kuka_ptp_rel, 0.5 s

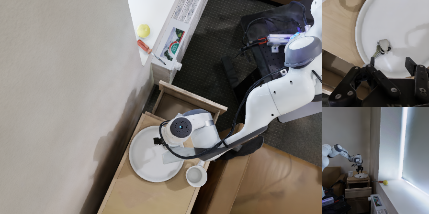R joints 41 63 -36 -70 40 129 94, 749 233 285, 12 4 -99, 99 -10 12, 66. Camera 797 292 1451, -5 -18 -98, -96 29 0

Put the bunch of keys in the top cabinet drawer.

PTP_REL {A1 -1.13, A2 4.27, A3 0.85, A4 4.69, A5 -0.03, A6 -0.42, A7 0.43}
GRIP(66.2)
